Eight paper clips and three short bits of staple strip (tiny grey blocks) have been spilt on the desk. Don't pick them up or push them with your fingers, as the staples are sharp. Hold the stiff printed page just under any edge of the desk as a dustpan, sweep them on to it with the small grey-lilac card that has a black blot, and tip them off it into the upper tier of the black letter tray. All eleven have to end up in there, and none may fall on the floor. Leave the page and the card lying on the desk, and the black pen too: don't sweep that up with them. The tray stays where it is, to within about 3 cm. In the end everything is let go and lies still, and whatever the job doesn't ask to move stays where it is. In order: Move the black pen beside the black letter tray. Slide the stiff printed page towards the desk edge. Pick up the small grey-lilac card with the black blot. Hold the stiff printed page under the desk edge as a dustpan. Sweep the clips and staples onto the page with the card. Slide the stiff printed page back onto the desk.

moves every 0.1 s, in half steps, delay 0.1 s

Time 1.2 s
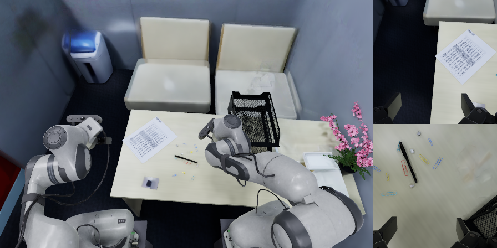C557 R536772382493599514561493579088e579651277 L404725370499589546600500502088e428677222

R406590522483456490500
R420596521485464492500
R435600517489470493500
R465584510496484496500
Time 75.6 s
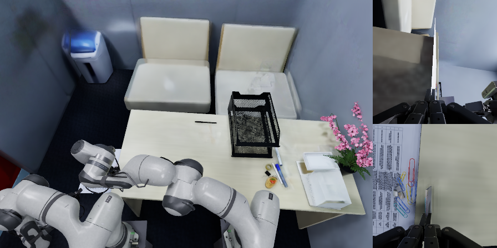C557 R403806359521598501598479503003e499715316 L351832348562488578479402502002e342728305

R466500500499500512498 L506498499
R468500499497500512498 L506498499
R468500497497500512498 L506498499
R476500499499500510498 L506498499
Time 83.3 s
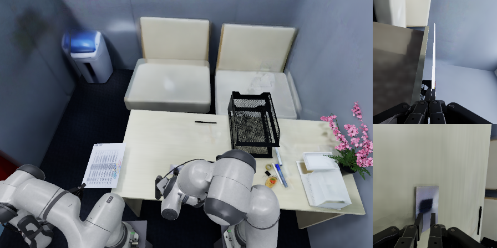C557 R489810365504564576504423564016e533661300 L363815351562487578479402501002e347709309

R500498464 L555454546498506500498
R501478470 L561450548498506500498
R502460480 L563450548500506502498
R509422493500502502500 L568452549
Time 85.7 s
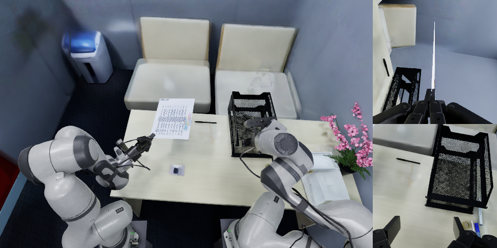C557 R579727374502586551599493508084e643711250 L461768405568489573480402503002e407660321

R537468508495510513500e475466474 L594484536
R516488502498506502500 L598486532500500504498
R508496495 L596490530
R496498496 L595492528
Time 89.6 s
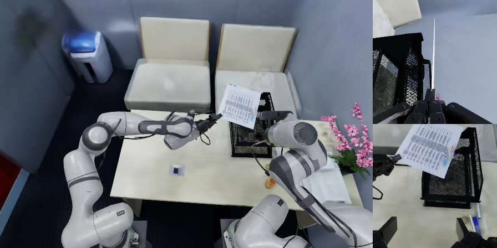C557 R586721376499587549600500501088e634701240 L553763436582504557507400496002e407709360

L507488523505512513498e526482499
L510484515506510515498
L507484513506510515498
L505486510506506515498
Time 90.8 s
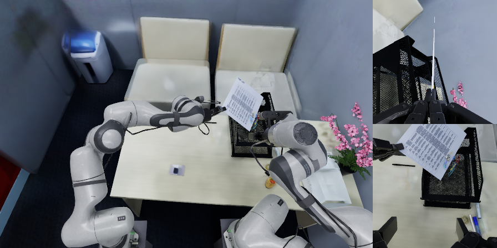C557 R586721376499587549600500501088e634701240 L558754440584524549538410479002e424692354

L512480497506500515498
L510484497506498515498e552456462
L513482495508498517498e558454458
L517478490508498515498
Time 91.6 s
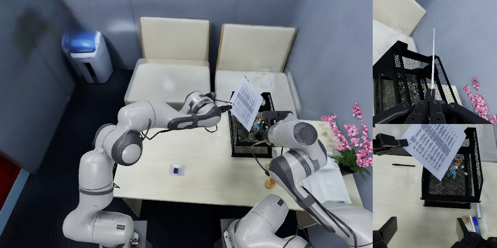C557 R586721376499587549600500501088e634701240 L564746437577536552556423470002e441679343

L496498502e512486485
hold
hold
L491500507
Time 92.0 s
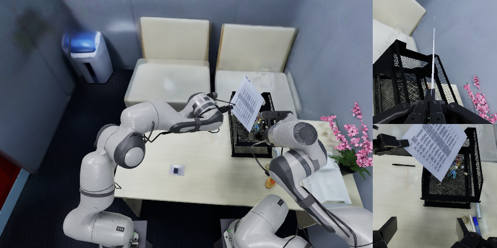C557 R586721376499587549600500501088e634701240 L564746436577537552557424470002e443678341

hold
hold
hold
hold
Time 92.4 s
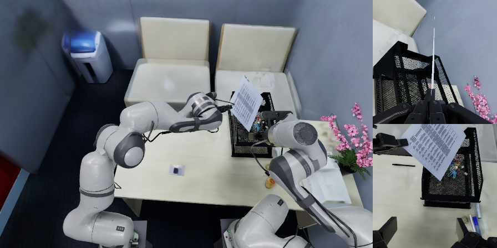C557 R586721376499587549600500501088e634701240 L563746437577536552557423470002e442678341

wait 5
L486500499497496490498
L472500501492494479498
L449504497484490465498
L441508494479488458498e433474493
L428512484484492460498e436468481
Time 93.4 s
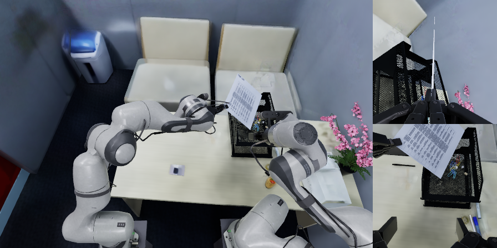C557 R586721376499587549600500501088e634701240 L556747438579527555543412481002e434675341

L425514472486496465498
L400514466489502475498
L380516468492504483498
L373516463495508487498
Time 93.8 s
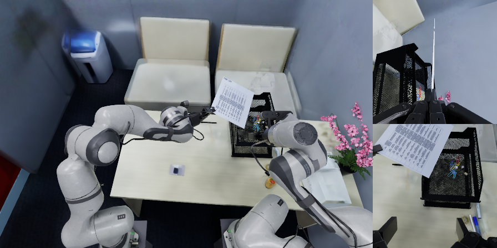C557 R586721376499587549600500501088e634701240 L537750433582514556523403491002e421669336

L379514461497508488498e468458441
L383516462495508488498e482462442
L383516460495508488498
L382518464495508488498
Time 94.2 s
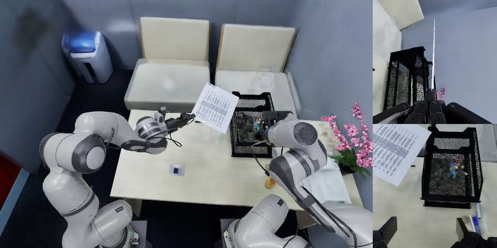C557 R586721376499587549600500501088e634701240 L511754426585509552514401494002e412662325

L376520467495508488498
L380520467495508488498
L382522468495508490498
L383526474497510492498
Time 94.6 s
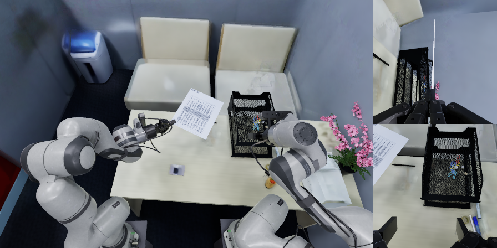C557 R586721376499587549600500501088e634701240 L484759419588504548506400497002e404660320

L381530480497510492498e450520507
L382536486497510492498e441530516
L384540488498510496498
L385542496498510498498
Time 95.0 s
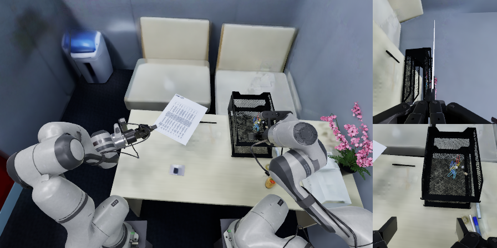C557 R586721376499587549600500501088e634701240 L459766415590501543502400499002e393664320

L381544497500510496498
L383548500500510498498
L386552504500510500498
L388550508498510500498
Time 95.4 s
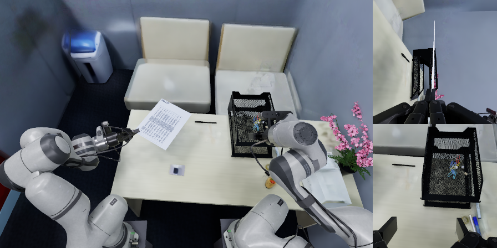C557 R586721376499587549600500501088e634701240 L433775414592500539500400499002e378674323

L388550508498512500498
L390562504500510500498
L394568503500510500498
L419592495500506500498
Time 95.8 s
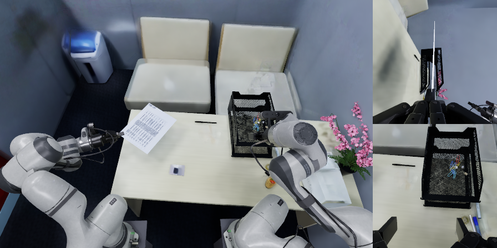C557 R586721376499587549600500501088e634701240 L410786415594500534500400499002e367688326

L437608491
L469608491
L485596496
L504570504
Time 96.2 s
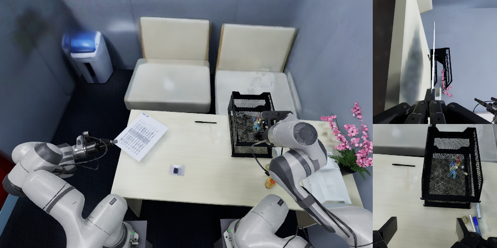C557 R586721376499587549600500501088e634701240 L399807413595499533500400499002e358706329

L513556507
L511538505
L506528503
L500514500
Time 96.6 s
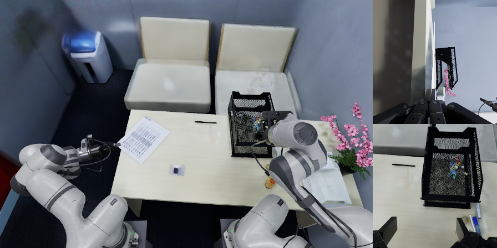C557 R586721376499587549600500501088e634701240 L401816414595500532500400499002e358715332

L500510500
L500508500
L500508500
L500508500
L500508500
L500506500
hold
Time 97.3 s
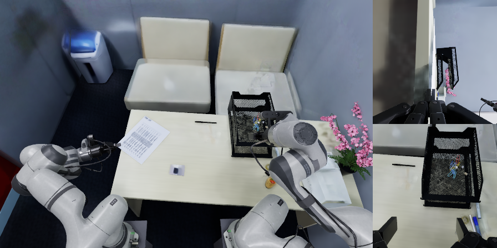C557 R586721376499587549600500501088e634701240 L401817414595500532500400499002e358716332

hold
hold
L500502500500502500517
L500500500500502500517
L500500500500500498515
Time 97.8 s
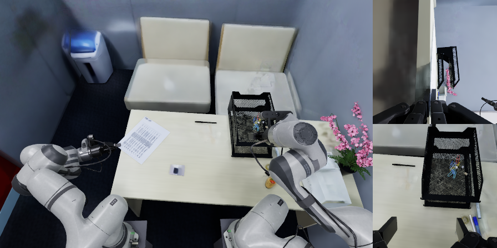C557 R586721376499587549600500501088e634701240 L401818414595501531501400499009e358716333

L500496500500500498505
hold
hold
hold
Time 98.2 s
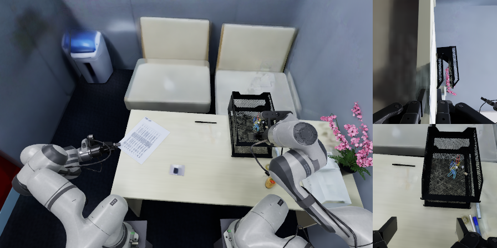C557 R586721376499587549600500501088e634701240 L401818414595500531500400499019e358716332

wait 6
L483500496
L467500491
L453500489
L455502489
L465504492
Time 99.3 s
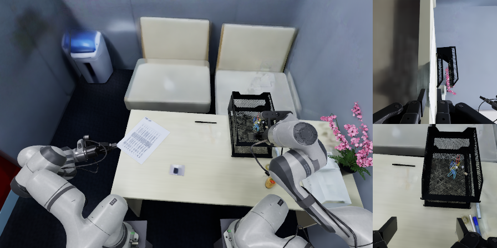C557 R586721376499587549600500501088e634701240 L394817412595500531500400499019e357717331

L471502493
L484502498
L494502499
L502500500498500500481
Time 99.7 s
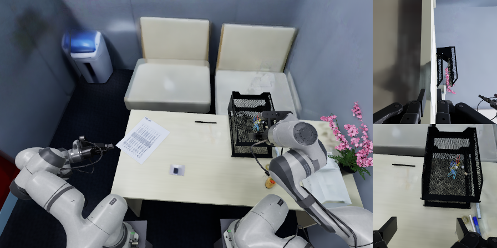C557 R586721376499587549600500501088e634701240 L389817411595500531500400499019e355719330

L502494500498500500481
L500494500500498500485
L500498500500498500494
hold
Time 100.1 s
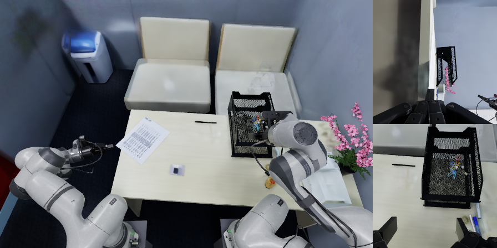C557 R586721376499587549600500501088e634701240 L389817411595500531500400500000e356718330

hold
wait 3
L515502504
L527502509
L535502512
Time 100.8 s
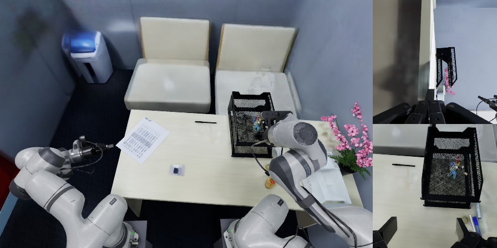C557 R586721376499587549600500501088e634701240 L390817412595500531500400500000e356718330

L531500511
L529498507
L529500507
L531500511
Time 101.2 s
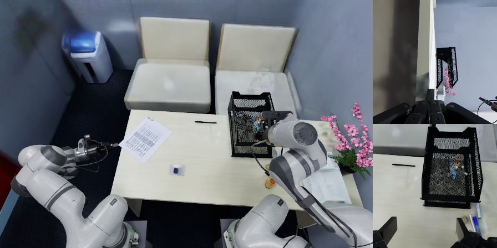C557 R586721376499587549600500501088e634701240 L397817414595500531500400500000e357717332

L529500511
L517498506
hold
L473494491
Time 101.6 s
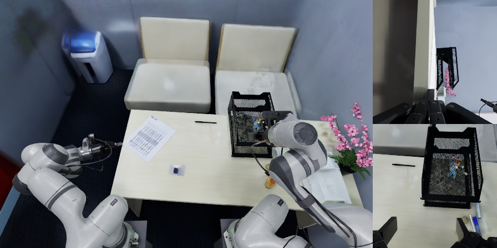C557 R586721376499587549600500501088e634701240 L402817415595500531500400500000e358716333

L450488483
L431462475500502500527
L433440475500502500527
L452416483500502500540
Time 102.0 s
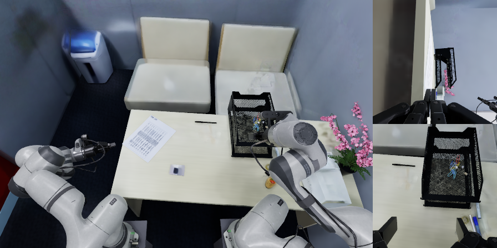C557 R586721376499587549600500501088e634701240 L391812412595500532500400500008e357713330

L466408487500502500540
L481428490498502500540
L487452493498500500540
L498484496500500498540
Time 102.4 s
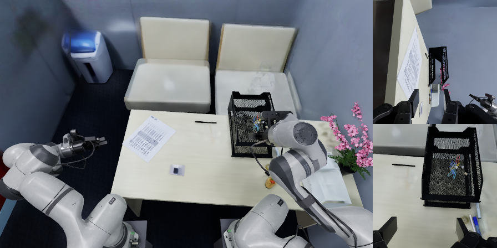C557 R586721376499587549600500501088e634701240 L384796410595501531501400500045e357703325

L502496500500500498539
L500500502500500500530
L500500502500500500521
L500500502500500500511
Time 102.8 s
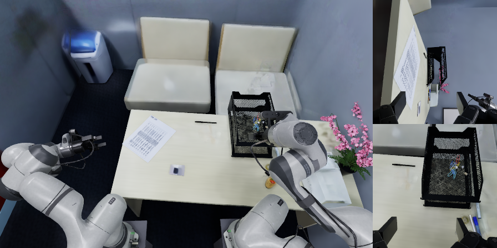C557 R586721376499587549600500501088e634701240 L384795409595500531500400500082e357701325

hold
hold
hold
hold
